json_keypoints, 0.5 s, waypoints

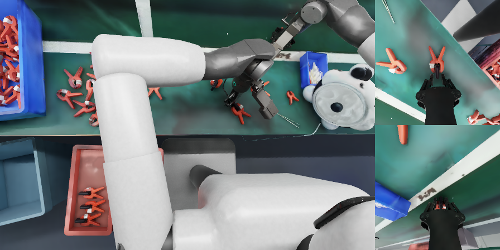R 569 -249 30, 13 -11 -99, 64 77 0, 26. L 326 -50 28, -13 -12 -98, -68 74 0, 27. Camera 150 195 718, 13 -10 -99, -2 -99 10
{"right": {"points": [553.4, -235.8, 148.5, 554.4, -266.8, 30.3, 584.0, -231.0, 30.3]}, "left": {"points": [341.7, -35.3, 146.4, 309.7, -32.5, 28.5, 341.4, -66.9, 28.3]}}

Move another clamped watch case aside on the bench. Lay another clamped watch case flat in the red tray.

{"right": {"points": [552.7, -235.6, 147.2, 562.4, -256.6, 29.0, 575.0, -241.1, 29.0]}, "left": {"points": [343.2, -34.1, 146.7, 321.0, -41.1, 28.6, 334.6, -55.8, 28.6]}}
